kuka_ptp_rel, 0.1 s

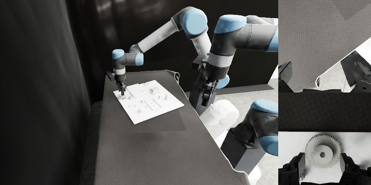R joints -189 -57 92 -125 -90 -27, 664 -222 58, 0 0 -100, 31 -95 0, 50. L joints -204 -118 116 -88 -90 17, 325 253 311, 0 0 -100, -66 -75 0, 85. Camera 672 709 696, -12 -81 -57, -99 15 -1

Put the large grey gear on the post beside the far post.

R: PTP_REL {A1 0.00, A2 0.11, A3 0.05, A4 -0.14, A5 0.00, A6 0.00}
